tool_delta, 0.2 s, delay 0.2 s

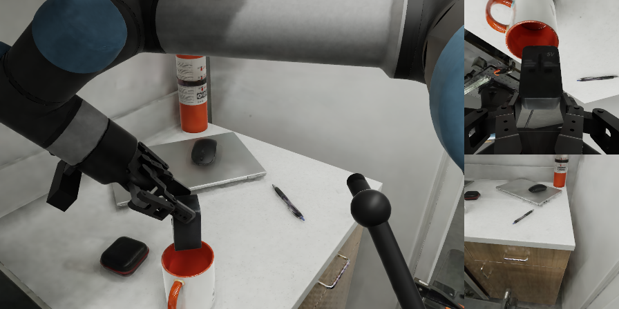R -75 352 456, 67 73 15, -21 -1 98, 44. Camera 549, 0 51 86, 100 0 0

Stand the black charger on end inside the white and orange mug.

R507487503500496499460
